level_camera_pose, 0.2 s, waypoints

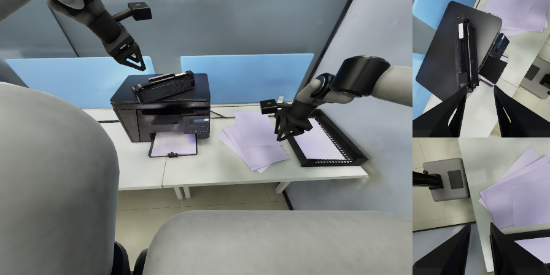R 244 347 345, -21 98 2, 12 1 99, 32. L -201 158 462, 30 86 42, 52 22 -83, 45. Base. Camera 577, 0 72 69, 100 0 0
R561587336479598502512501599032 L450540366530586542552522417045 B500500500

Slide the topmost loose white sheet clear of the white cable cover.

L450540366530586542552522417044 B509504499
